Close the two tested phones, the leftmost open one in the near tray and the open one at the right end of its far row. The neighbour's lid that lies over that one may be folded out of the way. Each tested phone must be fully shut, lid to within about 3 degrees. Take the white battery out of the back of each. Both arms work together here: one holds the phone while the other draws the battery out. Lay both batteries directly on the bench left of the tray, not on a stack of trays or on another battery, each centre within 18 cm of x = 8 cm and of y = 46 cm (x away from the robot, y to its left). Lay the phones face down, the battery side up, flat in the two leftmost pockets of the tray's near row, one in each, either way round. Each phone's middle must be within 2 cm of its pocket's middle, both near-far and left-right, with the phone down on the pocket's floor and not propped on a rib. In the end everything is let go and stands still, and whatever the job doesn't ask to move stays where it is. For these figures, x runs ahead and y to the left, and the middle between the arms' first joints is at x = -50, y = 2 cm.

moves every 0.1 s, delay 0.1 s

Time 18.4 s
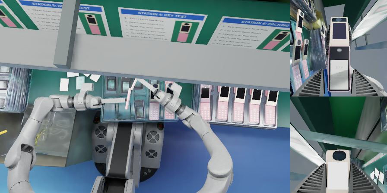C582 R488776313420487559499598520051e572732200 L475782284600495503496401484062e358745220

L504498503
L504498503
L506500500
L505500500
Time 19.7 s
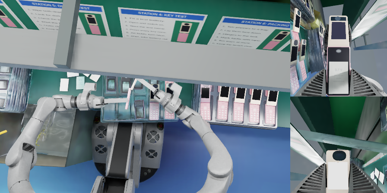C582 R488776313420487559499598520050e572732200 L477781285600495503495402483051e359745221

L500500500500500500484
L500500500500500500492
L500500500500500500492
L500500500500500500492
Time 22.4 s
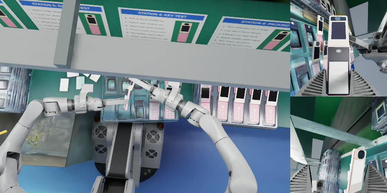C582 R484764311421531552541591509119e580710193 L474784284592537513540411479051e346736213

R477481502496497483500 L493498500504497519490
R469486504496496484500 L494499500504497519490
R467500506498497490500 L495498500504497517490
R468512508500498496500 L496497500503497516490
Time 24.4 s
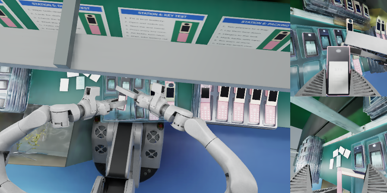C582 R473780299427550547558581505119e581711192 L469784284561575526579443478051e345717221

R502502494 Le498486502
R502501495 L499495504
R502501494
R502501494 L501501498
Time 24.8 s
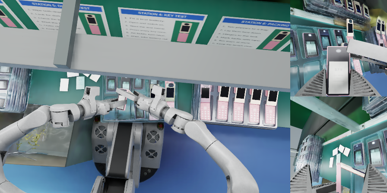C582 R473780297427550547558581505119e581711190 L469784284561575526579443478051e344714222

R502501496 L501501498
R502501498
Re500495500 Le499492501
Re500495501 Le499493500
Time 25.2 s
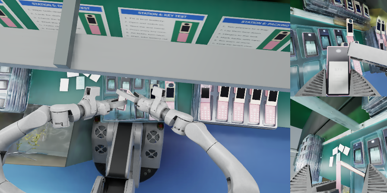C582 R473781295427550547558581505119e582711189 L469784284561575526579443479051e344714222

R499496502 L499497503
R499497501
L500502498
L500502499
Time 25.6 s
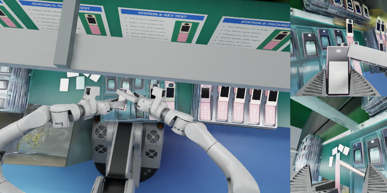C582 R473780296427550547559581505119e582711189 L469783284561575526579443479051e344712222

hold
hold
hold
hold
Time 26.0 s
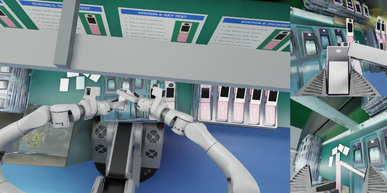C582 R473780296427550547559581505119e582710189 L469784284561575526579443478051e344712222

R500501500500500500460
R500500500500500500460
R500500500500500500460
R500500500500500500460
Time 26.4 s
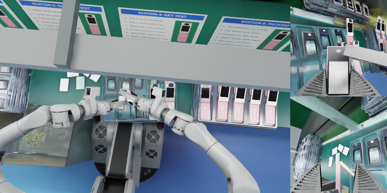C582 R474781296427550547559581505066e582710189 L469784284561575526579443479051e344712222

R500500500500500500460
R500499500500500500460
R500499500500500500473
R499498500500500500484
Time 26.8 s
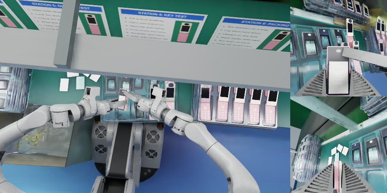C582 R474781296428551547559580505016e582710189 L469784284561575526579443479051e344712222

R499499500500500500485
R499499500500500500485
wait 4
L500501499500500500514
L500501499500500500511
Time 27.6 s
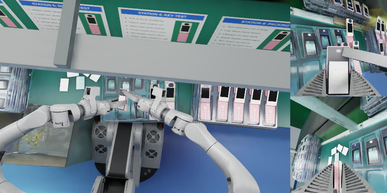C582 R474781296428551547559580505016e582710189 L469784284561575526579443479052e344712222

L500500500500500500508
L499500500
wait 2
L496495499
L492489499502500500500
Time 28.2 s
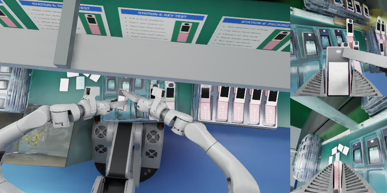C582 R473781295427550547559580505016e582710189 L469784284561575526579443479059e344711222

L490485502499502501500
L489486504495504501500
L493490506497503501500
L498496502
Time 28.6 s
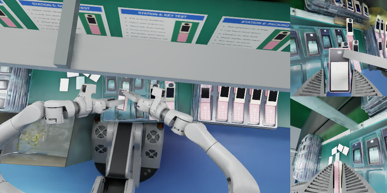C582 R473781295427550547559580505016e582710189 L465779285561576522579443478059e344709222

hold
hold
hold
L501500499497501503460
L501500499495503505460
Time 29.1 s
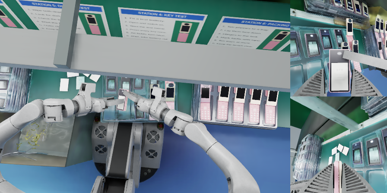C582 R473781296428551547559580505016e582710189 L465779285560578520580444479041e345708224

L501496509497502503460
L499495516500501501484e508486510
L502497521e510486512
L504492529
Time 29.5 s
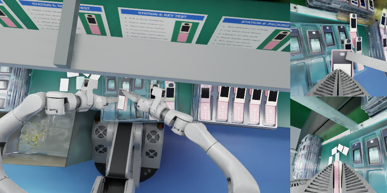C582 R473781296428551547559580505016e582710189 L465780288557580515581446479000e349706228

L504495520
L506502509
L508507505e506494506
L507508503e505493505
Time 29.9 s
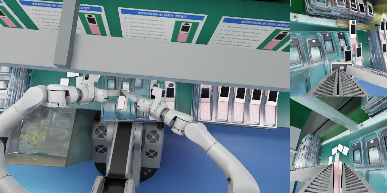C582 R473781296428551547559580505016e582710189 L467781293557580515581446479000e352704232

L505500507
L503501505
L503503502
L502502502
